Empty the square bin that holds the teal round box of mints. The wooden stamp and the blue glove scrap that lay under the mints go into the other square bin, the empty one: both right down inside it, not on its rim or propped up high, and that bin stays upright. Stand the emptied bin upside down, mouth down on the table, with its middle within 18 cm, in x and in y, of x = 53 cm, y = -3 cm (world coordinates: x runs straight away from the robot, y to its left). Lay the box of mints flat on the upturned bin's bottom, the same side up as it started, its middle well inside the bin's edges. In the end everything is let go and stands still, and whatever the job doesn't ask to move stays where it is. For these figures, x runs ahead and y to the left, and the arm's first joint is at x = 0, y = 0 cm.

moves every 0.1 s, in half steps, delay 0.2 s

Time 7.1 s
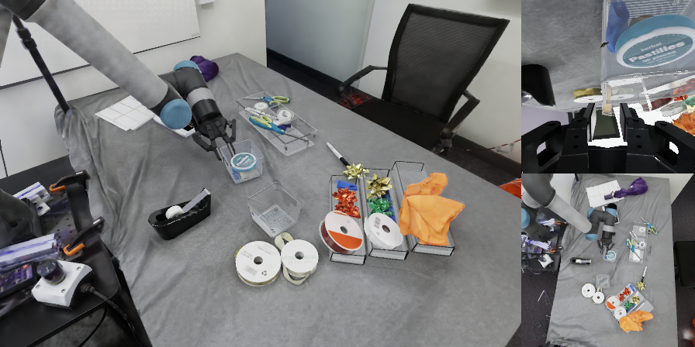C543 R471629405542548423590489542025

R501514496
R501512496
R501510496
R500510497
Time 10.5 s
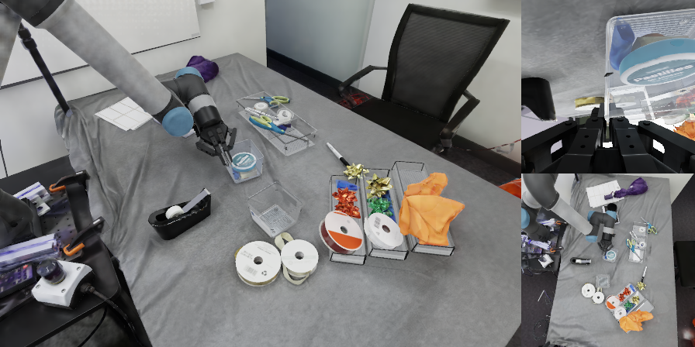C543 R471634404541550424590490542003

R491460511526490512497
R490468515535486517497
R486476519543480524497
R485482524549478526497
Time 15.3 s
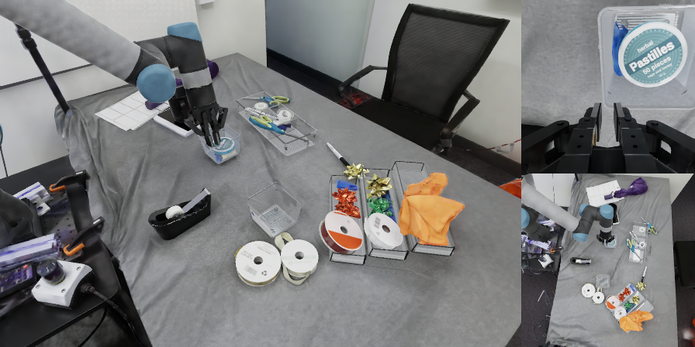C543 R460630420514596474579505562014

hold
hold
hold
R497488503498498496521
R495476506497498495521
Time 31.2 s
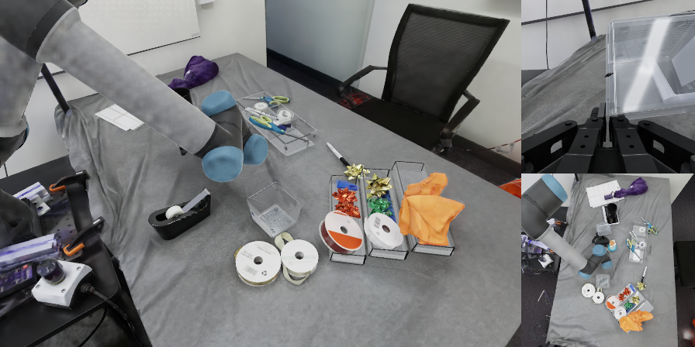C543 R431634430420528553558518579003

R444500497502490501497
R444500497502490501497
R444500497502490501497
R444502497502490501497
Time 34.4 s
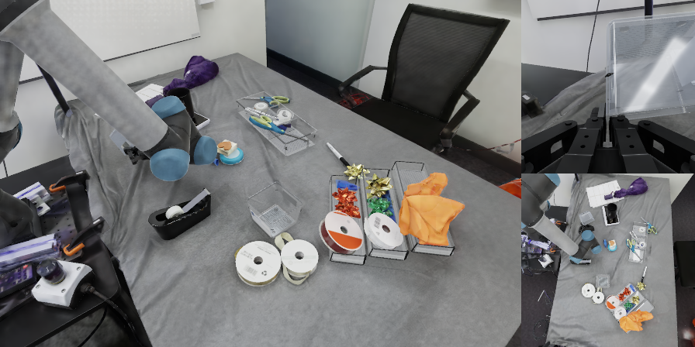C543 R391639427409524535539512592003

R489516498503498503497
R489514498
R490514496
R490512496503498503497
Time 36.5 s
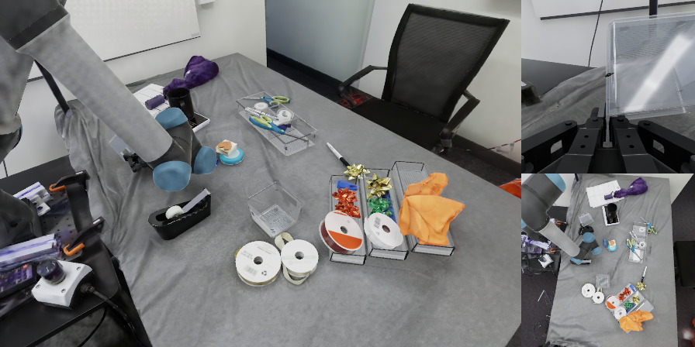C543 R389645426408521535537509592003

hold
hold
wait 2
R500498500503500500514
R500498500503500500510
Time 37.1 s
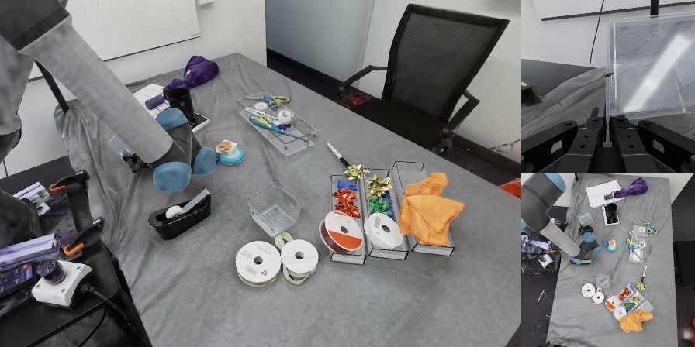C543 R388645426408520534537510593003

R500498500501500498510
R502498501501500498510
hold
hold
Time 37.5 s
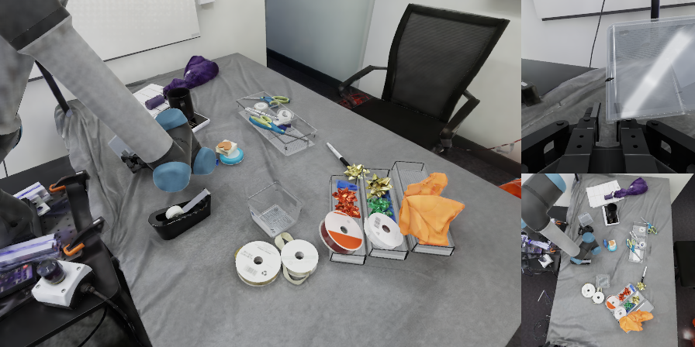C543 R388645426408520534536509593014

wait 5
R511504496501498496500
R522506493501496490500
R533510489502494486500
R541512486503492481500
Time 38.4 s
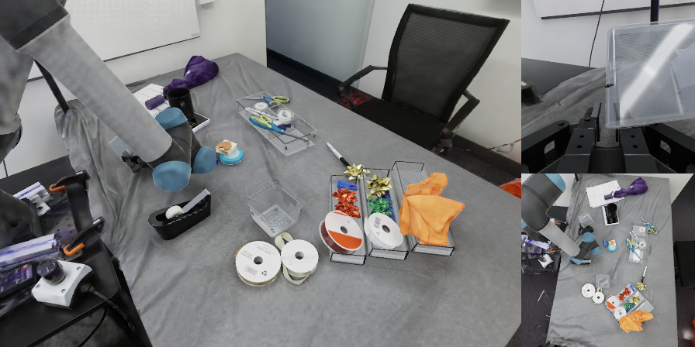C543 R388645426408521534537508593013

R546512484501492480500
R543512484503492481500
R544510485502492483500
R546508484502494486500
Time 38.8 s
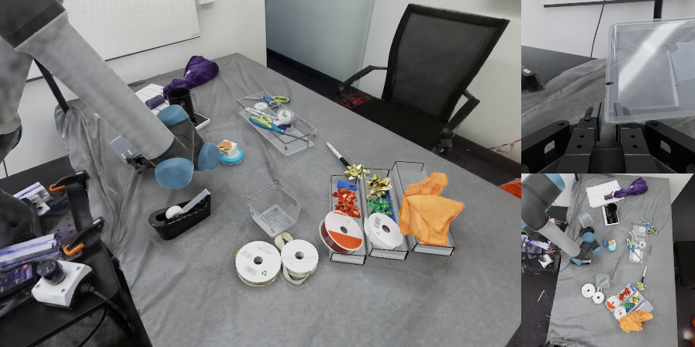C543 R392646425409526532534505594013

R548506484502494489500
R550506482501496490500
R550506482501496490500
R550506482501496490500
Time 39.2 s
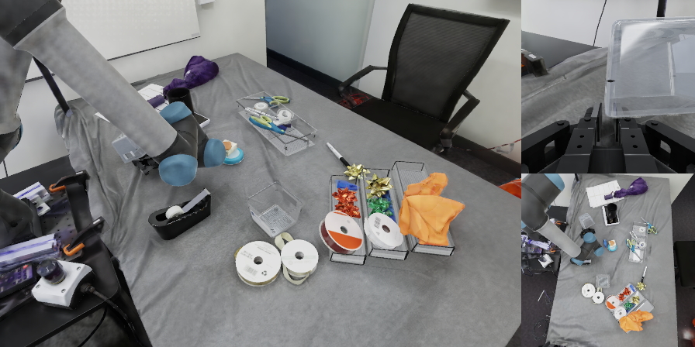C543 R397647423410532530532502595013

R543506484501496493500
R544506483500498494500
R544506483
R547504482
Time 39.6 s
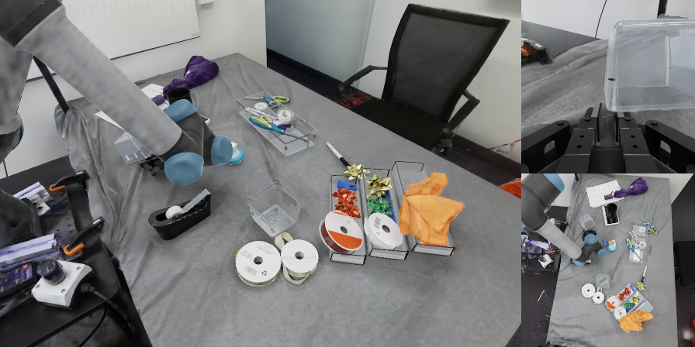C543 R403647422411536528530500595013

R547504482500500497500
R547504482
R547504482
R543504484
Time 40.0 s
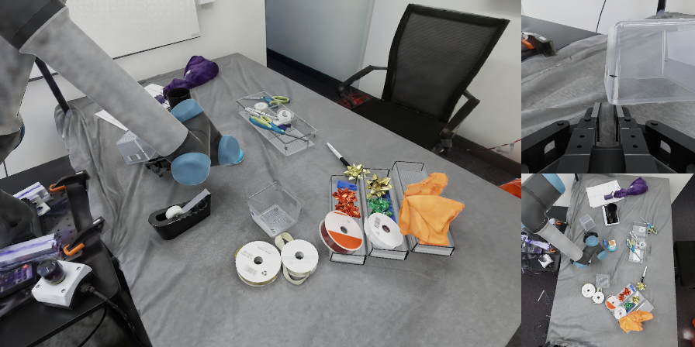C543 R408647420411537528530500595013

R540494484498500496508
R536486486498500493508
R533478486495500490508
R533472486495500488508
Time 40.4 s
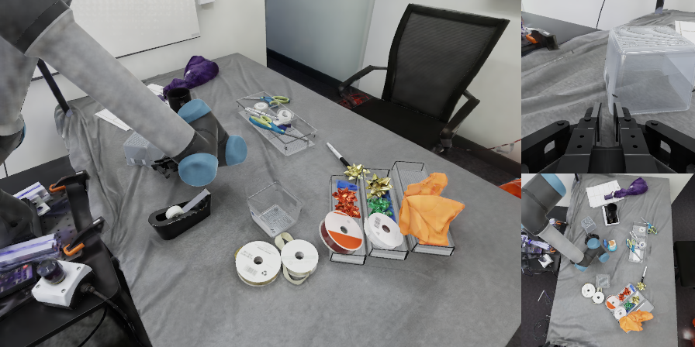C543 R414647419412538528530500595013

R533466486495500488500
R529472488496500489500
R522468490496500489517
R518466492495500488517
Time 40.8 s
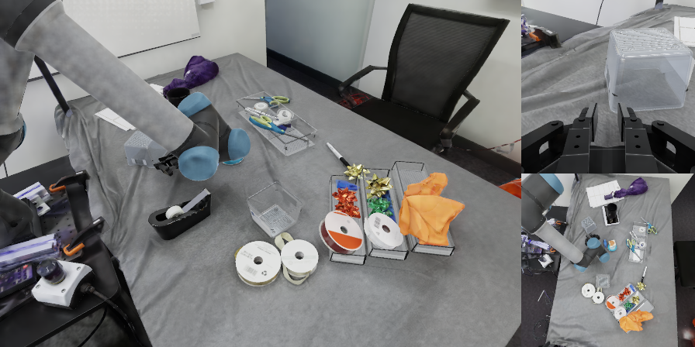C543 R417644417414543527530500595021

R514460493495500485517
R511456494495500485517
R511454494495500485500
R508454494495500485500
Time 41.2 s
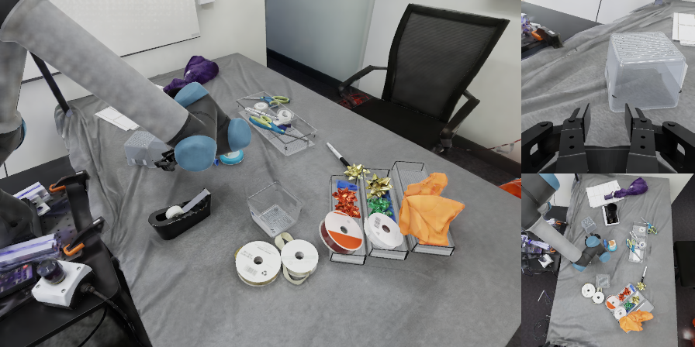C543 R419640417416548526530500595036

R507454495495500485500
R505460497495500485500
R503470497496500489500
R503482497498500493500
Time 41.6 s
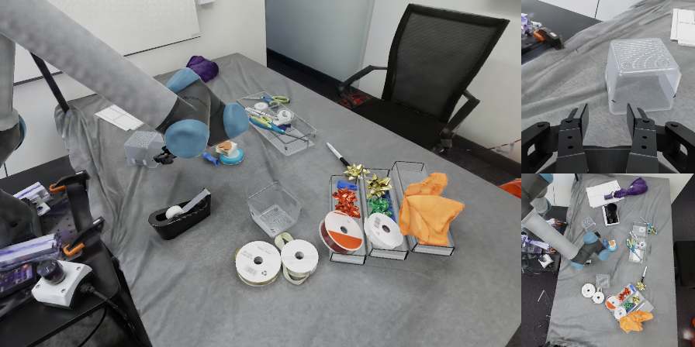C543 R421634416420554525530500595038

R500490497
R500496497
hold
hold
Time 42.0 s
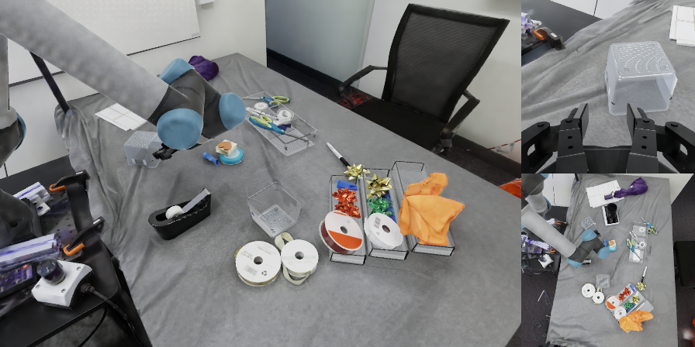C543 R421632416422557525530499595038

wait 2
R504504498495500496500
R520512501488500487500
R546522505477500472500
R579528513465502454500
R614528521454506437500
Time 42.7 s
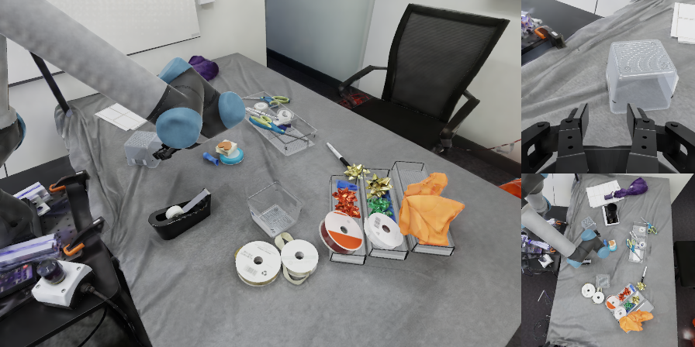C543 R422632416423559524530501595038

R646518533447512420500
R672500546448522407500
R686476557452530400500
R688450567461536398500
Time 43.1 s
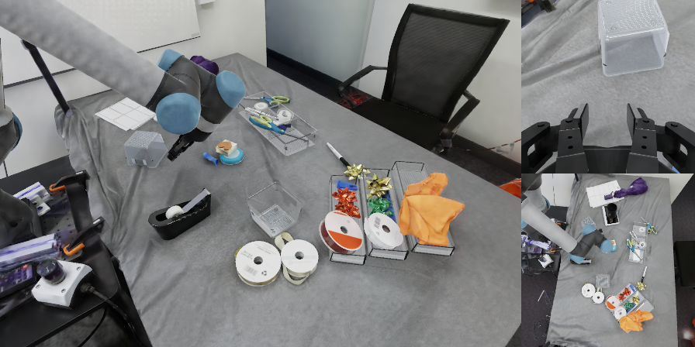C543 R433636417439578513533510594038

R674432571472538404500
R648424567483536416500
R610432556491528437500
R574450540497520458500
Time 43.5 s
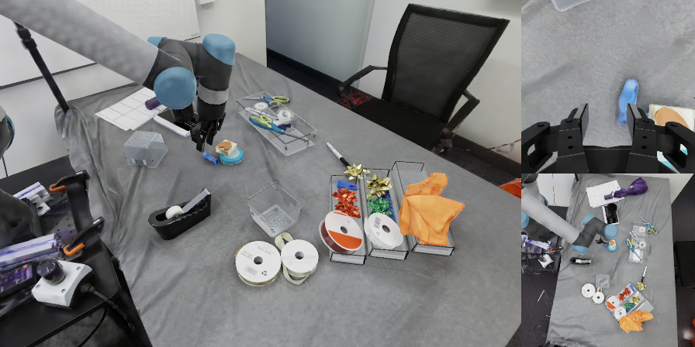C543 R455632424477597502549510586038

R543466527498512475500
R524480515499506486500
R512488510501502493500
R508492507
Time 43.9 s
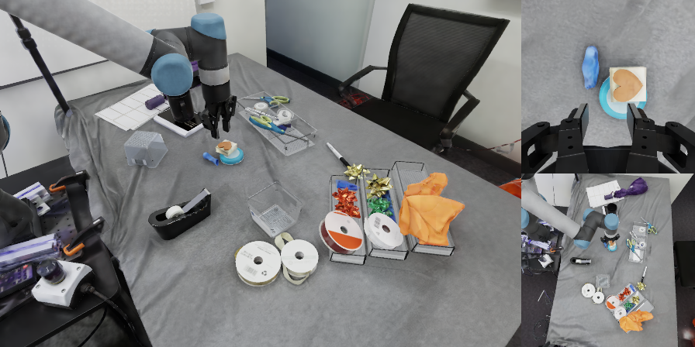C543 R465626429497600500559502581038

R506494505
R503496505
R502498504
hold
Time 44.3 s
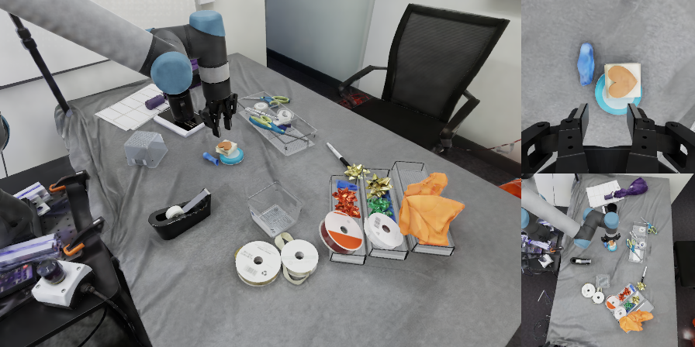C543 R466625429500600500559500581038

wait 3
R490512502495502496500
R464536508486506488500
R430564514477510478500
R399584516469514468500
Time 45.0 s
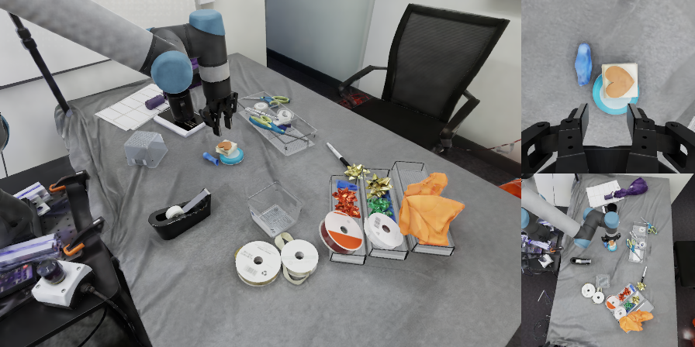C543 R466625430500600500559500581038

R383588513467516461500
R393574508472514465500
R419554502481510473500
R447534497487506484500
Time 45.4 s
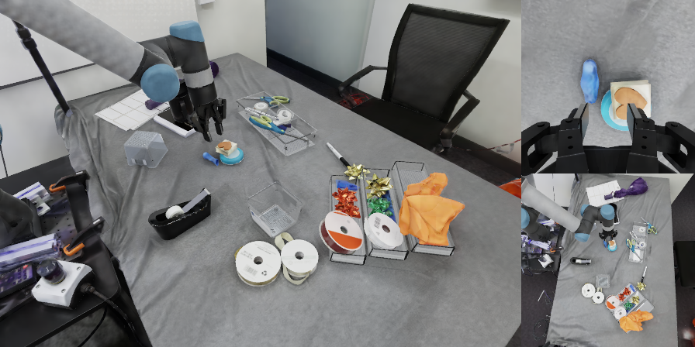C543 R457633433512599489563501578038

R470522495494504492500
R483514496
R490512496
R493510496
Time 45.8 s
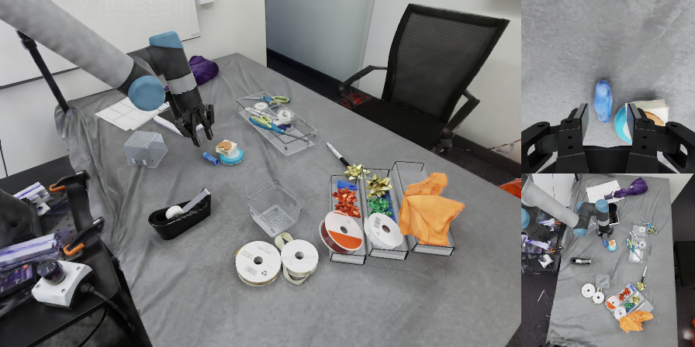C543 R450637433521596483565499576038

R494508495
R495506496
R498504496
hold
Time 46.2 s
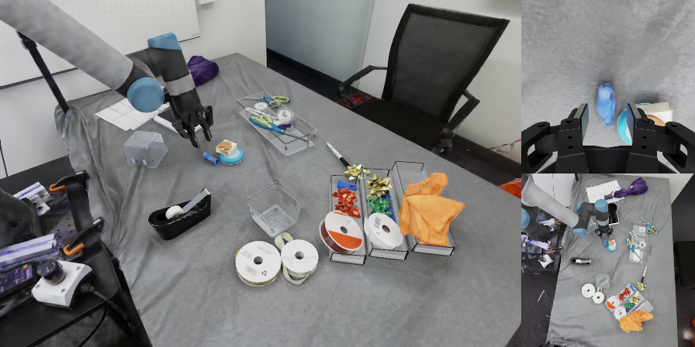C543 R449638433521596482566500575038

hold
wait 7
R502500501500486500500
R504504501500472500500
R504506501500458500500
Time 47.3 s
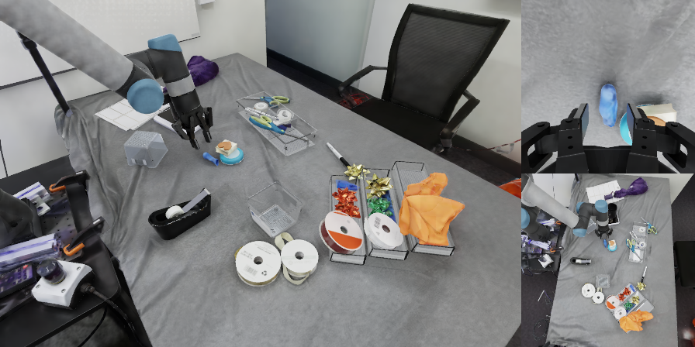C543 R448638432520596482566500575038

R504510498500450500500
R503512497500444500500
R503514497500442500500
R501514496500442500500
